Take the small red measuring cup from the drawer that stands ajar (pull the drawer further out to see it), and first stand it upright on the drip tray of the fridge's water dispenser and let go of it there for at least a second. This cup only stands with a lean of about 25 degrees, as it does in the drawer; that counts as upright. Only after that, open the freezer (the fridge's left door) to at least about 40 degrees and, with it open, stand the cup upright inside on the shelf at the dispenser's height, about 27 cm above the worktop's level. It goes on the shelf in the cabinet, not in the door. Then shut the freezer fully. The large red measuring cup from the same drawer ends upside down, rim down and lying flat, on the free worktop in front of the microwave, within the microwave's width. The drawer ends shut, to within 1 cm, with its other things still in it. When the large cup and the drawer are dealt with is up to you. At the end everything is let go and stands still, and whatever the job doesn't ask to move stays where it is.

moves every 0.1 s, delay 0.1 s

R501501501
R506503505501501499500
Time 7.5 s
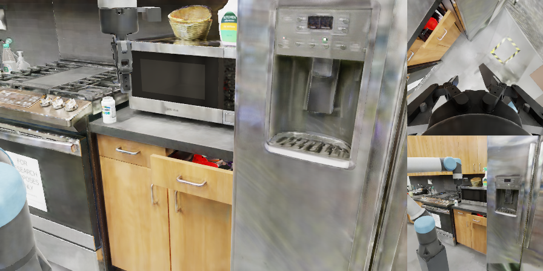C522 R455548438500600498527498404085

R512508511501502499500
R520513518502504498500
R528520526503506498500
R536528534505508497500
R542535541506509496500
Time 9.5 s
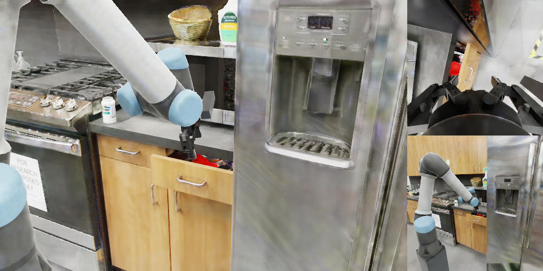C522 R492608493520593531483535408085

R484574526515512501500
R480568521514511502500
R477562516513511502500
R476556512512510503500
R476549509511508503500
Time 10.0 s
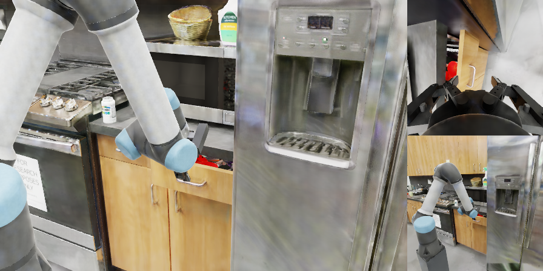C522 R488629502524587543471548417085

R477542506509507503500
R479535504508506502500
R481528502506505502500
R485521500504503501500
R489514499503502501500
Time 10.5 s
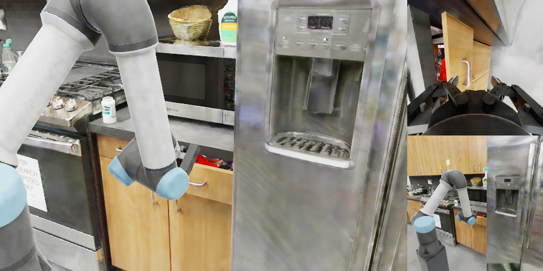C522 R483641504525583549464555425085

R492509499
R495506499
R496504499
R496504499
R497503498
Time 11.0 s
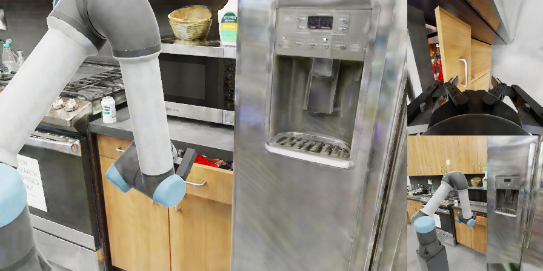C522 R481643504526582551463557427085

R498502499
hold
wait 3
R501505503
R502510505
R503515508
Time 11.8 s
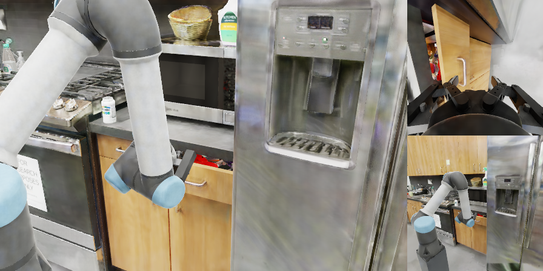C522 R480644504525583550462556426085

R505518510
R505519511
R506520512
R507520512
R508520512
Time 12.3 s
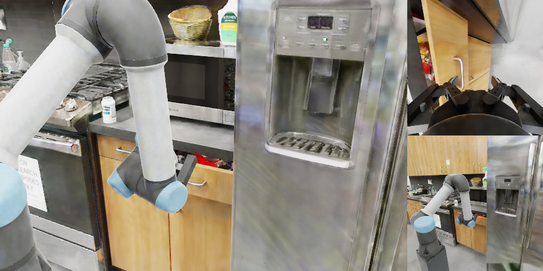C522 R481650506525583550462556426085

R508518512
R507517511
R505512507
R503507504
R501503500
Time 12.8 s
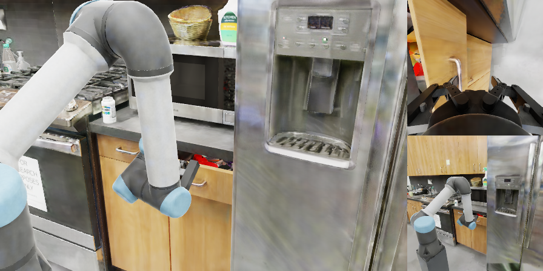C522 R482655509525583550462556426085

R500501498
R499501495
R498501494499500500500
R497501491
R495501489
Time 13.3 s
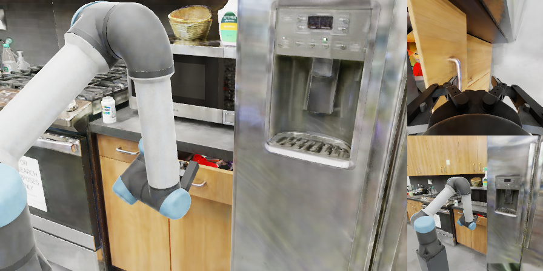C522 R482655509525583551463556426085

R493500485
R492500482499500501500
R490500480
R489500478498500501500
R489500477
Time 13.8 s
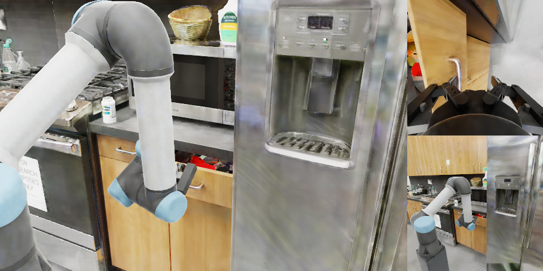C522 R480656505525583550462556426085

R489499477
R489499477
R489499477
R489499477499500501500
R489499477
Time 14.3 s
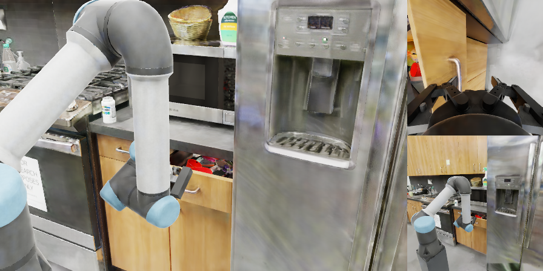C522 R477656498524584549462555425085

R489499477
R489499477498500501500
R489499477
R490499478
R490499478
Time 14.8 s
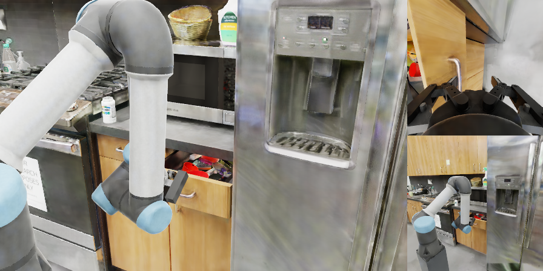C522 R473656491523585548462553425085

R489499478
R489499477498500500500
R489500477
R489500476
R489501476
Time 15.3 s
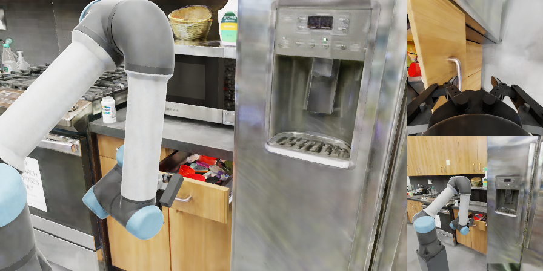C522 R470655485523585547462552424085

R489501477498500501500
R489501477
R489501477
R488501476
R488501476498501501500
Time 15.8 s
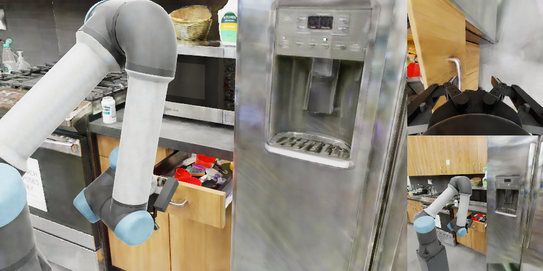C522 R467655479523586546462551423085

R488501476
R488501476
R489501477
R489501477
R489501477498500501500
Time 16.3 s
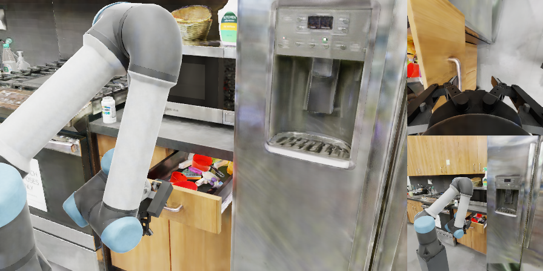C522 R464655472523586545461550423085

R489501476
R489501476
R488501476
R488501476498500501500
R489501477
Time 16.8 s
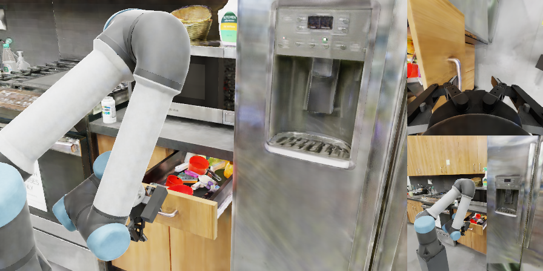C522 R460655465522587544461549422085

R490501479
R491501480
R492500484
R494500486
R494493487
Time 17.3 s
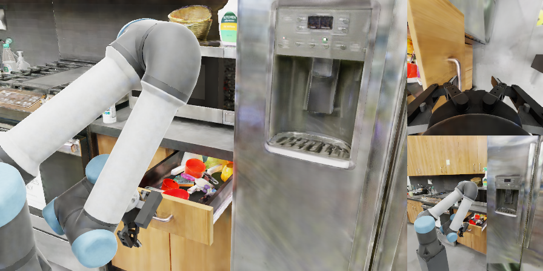C522 R458655459521588543461548422085

R494485486
R495466489
R496449493499500501500
R497437504496500502489
R497431515493500504489
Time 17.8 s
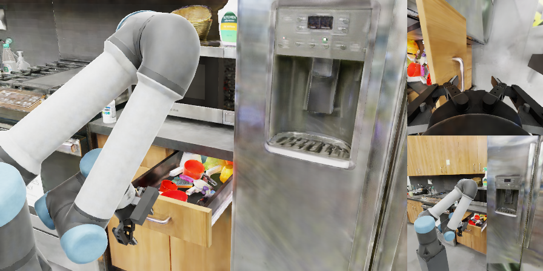C522 R456648456521588542460547421085

R496431527489500506474
R494432537485500507474
R493432544483500508467
R493431549481500509469
R494443539485500507465
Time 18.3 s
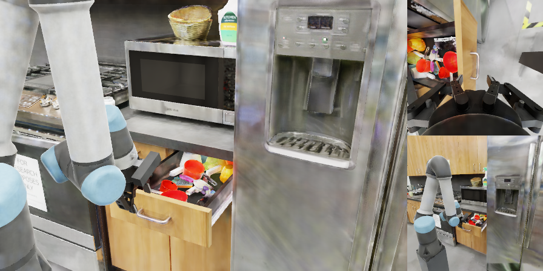C522 R455631464515594532458535416061

R494442541484500507469
R494442542484500507480
R496455533488500506485
R497467523492500504500
R499479514495500502500
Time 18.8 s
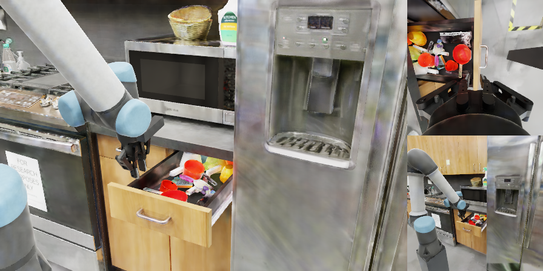C522 R452615476507599516456517412028

R500487507
R501492504
R502495502
R502496501
R501498501
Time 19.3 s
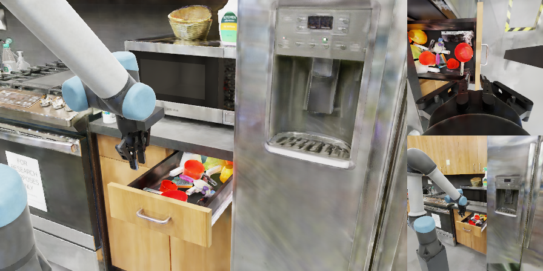C522 R452611478506599512456513411028

hold
hold
hold
hold
R501506507500501502500
R504520525500504506500
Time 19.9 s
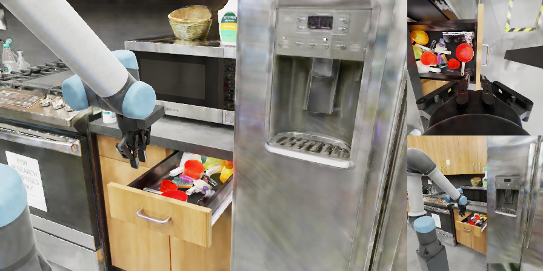C522 R452611479506599512456514411028

R507539548499507512500
R508560568499509517500
R507572575498510520500
R504568565498509518500
R501552546498507513500
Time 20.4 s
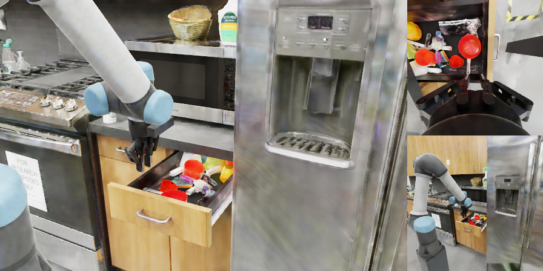C522 R454622493495599512448507415028

R499534528498504508500
R499520514499502505500
R498511506
R499506502
R499504501
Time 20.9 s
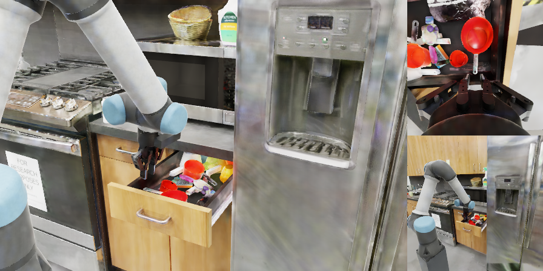C522 R454632502487599511444502417028

R499503500
hold
hold
hold
hold
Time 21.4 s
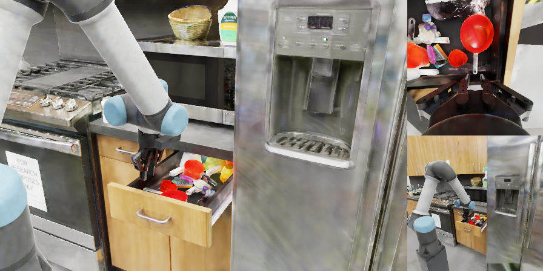C522 R453633502486598510444501417028

hold
R501513500500501499500
R500540500500503499500
R499554500500504500500
R498548499500503500500
R498535499
R498521499
R498511499
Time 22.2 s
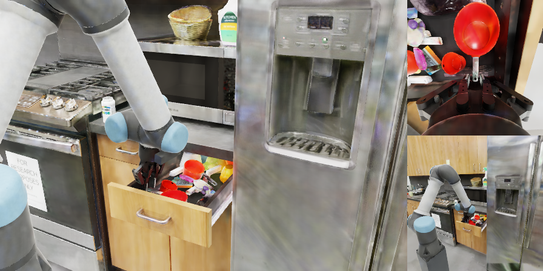C522 R454645502487599511442501419028

R498505499
R498503500
R498501500
hold
hold
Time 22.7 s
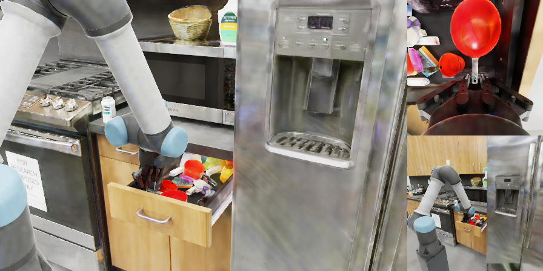C522 R453647502487599511442501419028

hold
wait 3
R501499500500500500472
R501499500500500500472
R501499500500500500472
hold
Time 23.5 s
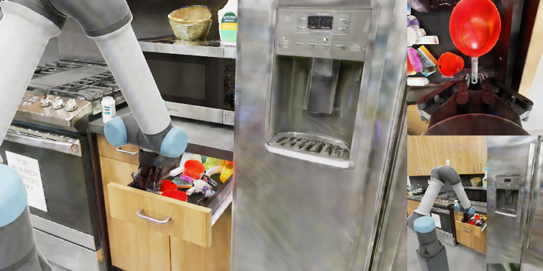C522 R453647502486599511442501419022

R501499500500500500484
R501499501500500500485
R501488501500500500485
R501477501500500499485
R501458502
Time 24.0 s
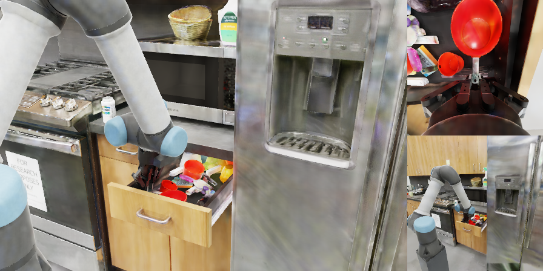C522 R453646502486599510442500419014

R500442504500499499490
R496432516500495500490
R491426528500491500490
R486427543500486500490
R482429555500483500490
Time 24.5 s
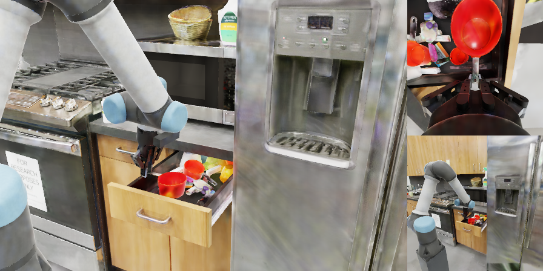C522 R452630505486599510444500417014

R484447546500486500490
R483448551500484500490
R482448555500483499490
R480444562500480499490
R478441567500479499490
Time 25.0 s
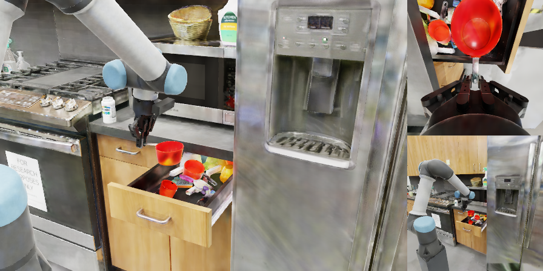C522 R447612520485599508459501409014

R482455552500483500490
R487470536500488500490
R492484520500493500490
R495494510500496500490
R497499505
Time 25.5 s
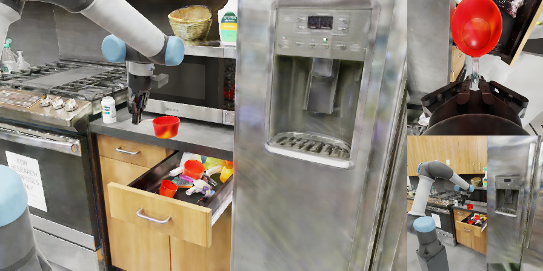C522 R442599534484599506474501404014

R498502503
R499503501
R499503500
R500502500
hold
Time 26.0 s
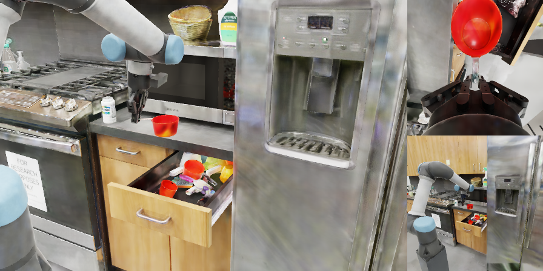C522 R441599535484599505475501403014

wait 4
R500500502500499500490
R500501508500495500490
R499502517500488499490
R498505528499479499490
R496507539499471498490
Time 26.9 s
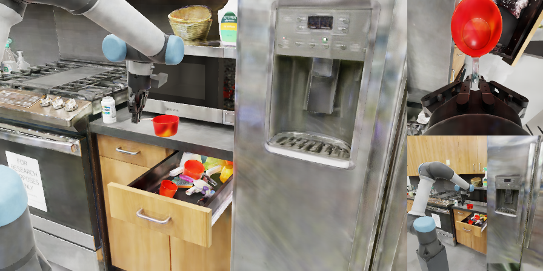C522 R441599537484599505479501402014

R494510548499463498490
R491513554499457498490
R487516558500453499490
R484518559499451499490
R481520557499450500490
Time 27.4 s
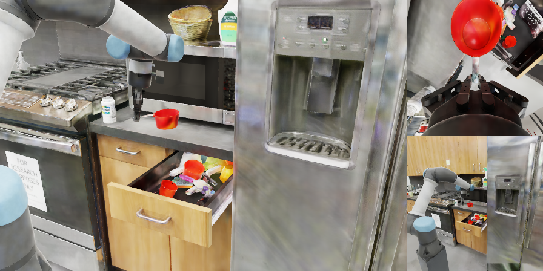C522 R439602551486599498517501401014

R479521553499451500490
R478522547499454501490
R478521540499459501490
R480518532499466501490
R485514523499475501490
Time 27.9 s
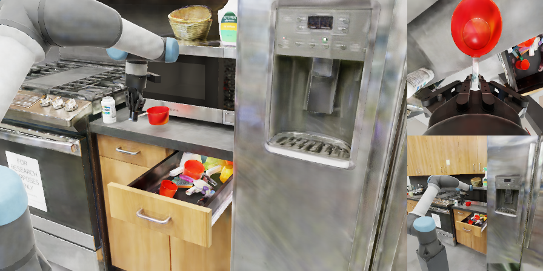C522 R433608566488599491561500421014

R490509514499484501490
R494505508499491500490
R496503504499495500490
R498502501
hold
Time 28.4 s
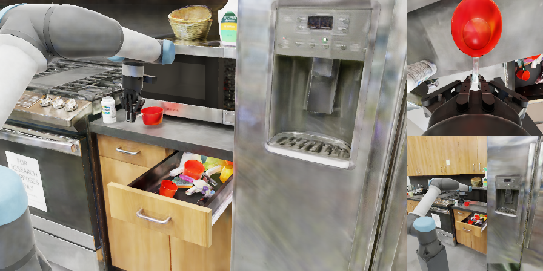C522 R430611571489599489574500432014

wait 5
R500500500
R500501500
R499502500
R499503500
R499504500
R499505499
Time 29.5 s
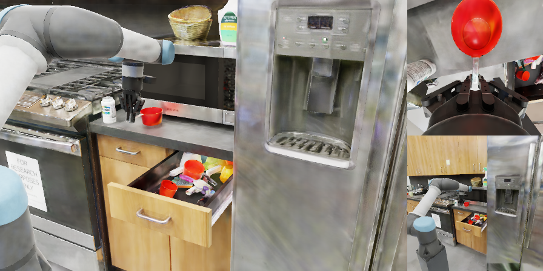C522 R429611571489599488575500433014

R500505499
R500505499
R500505499
R500506499
R500506500
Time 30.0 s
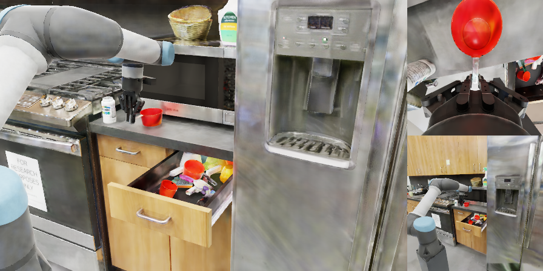C522 R429612571490599488575500433014

R500506500
R500506500
R500506499
R500500500
hold
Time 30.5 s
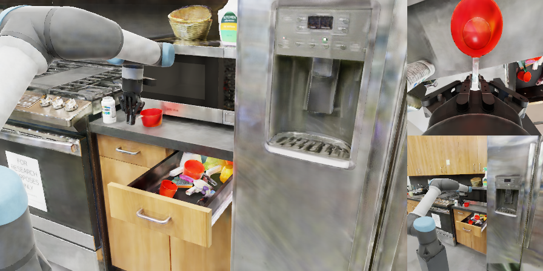C522 R429613571490599488575500433014

hold
hold
hold
R500500500500500500517
R500500500500500500517
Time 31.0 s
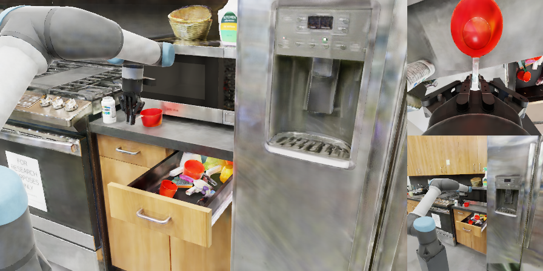C522 R429613571489599488575500433014

R500500500500500500517
R500500500500500500517
R500501501503500497513
R501501501507500494500
R501501501512500489500
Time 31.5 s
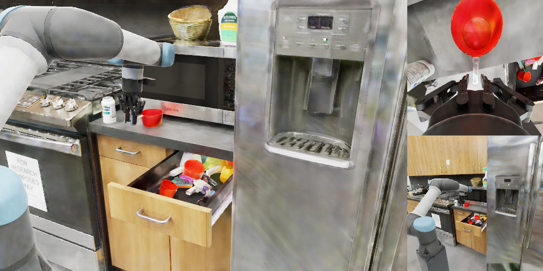C522 R429614571490599488575500433031

R501499501517500484500
R501498501520500481500
R501497501523500479500
R501496500524500478500
R501495500524500477500
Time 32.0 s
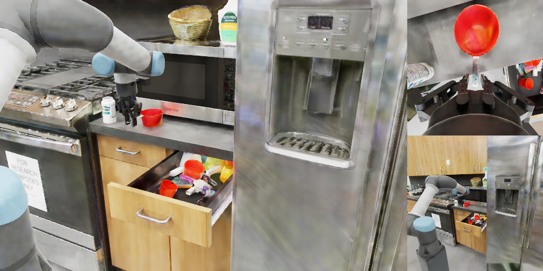C522 R430615571505600505575500433032

R501494500524500477500
R501494500524500477500
R501494500524500477500
R501494500525500477500
R501494500525500478500
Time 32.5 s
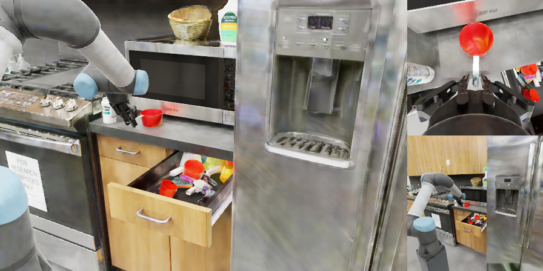C522 R430616572527591530575499434032

R501493499525500478500
R501495499524500478500
R500497498524500477500
R500498498524500477500
R500499497524500477500
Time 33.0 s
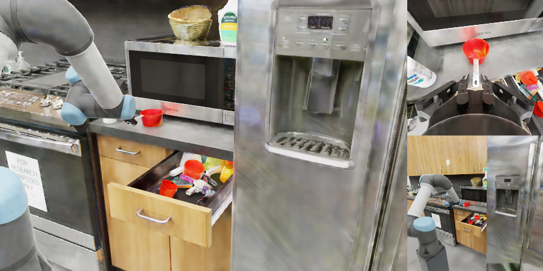C522 R431614573546572552575500434032

R500499497523500477500
R500499497523500478500
R500499497523500478500
R500499497523500478500
R500498497524500477500
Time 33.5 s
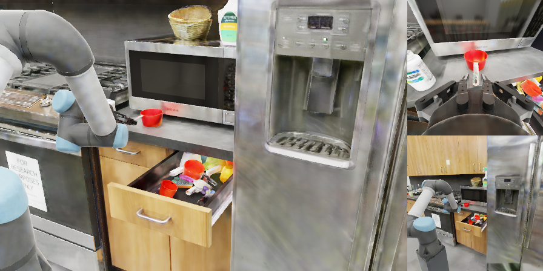C522 R431614573559544567575500434032

R499498497524500477500
R499498497524501477500
R499499496524501477500
R499499496518501483500
R500500496512501488500
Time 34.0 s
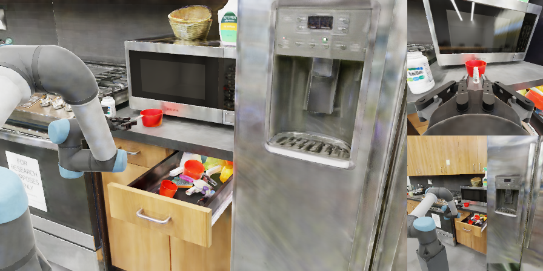C522 R431613573565512575575500434032

R500500497507500494500
R500500498503500497500
hold
hold
R500500500501500499468
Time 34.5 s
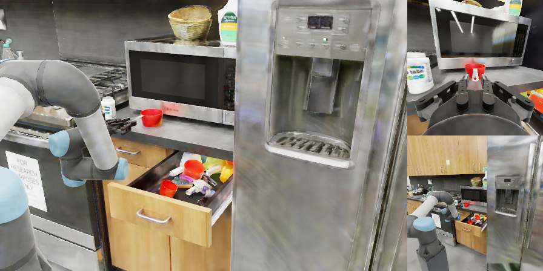C522 R431613572566501575575500434032

R500499500500500500468
R500499500500500500468
hold
R500500500500500500481
R500500500500500500486
